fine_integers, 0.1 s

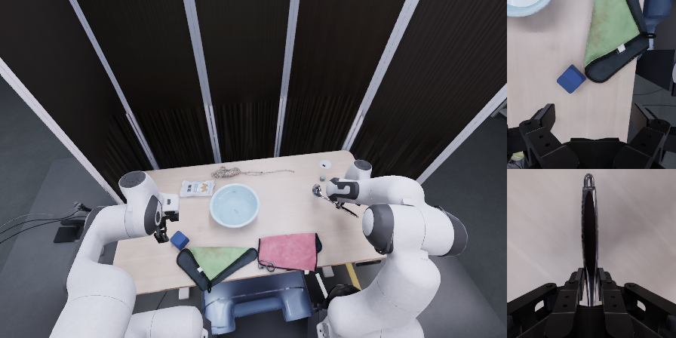R 533 -427 88, 0 0 -100, -77 64 -1, 15. L 330 361 304, 0 1 -100, -99 -15 0, 85. Camera -59 37 1149, 62 -2 -78, -3 -100 0
53340,-42685,8788,-13286,28440,-85,1530,33009,36053,30395,-23756,20448,29,8493

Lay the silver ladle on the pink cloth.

53138,-42610,9007,-13300,28421,-66,0,33007,36053,30393,-23756,20448,29,8494
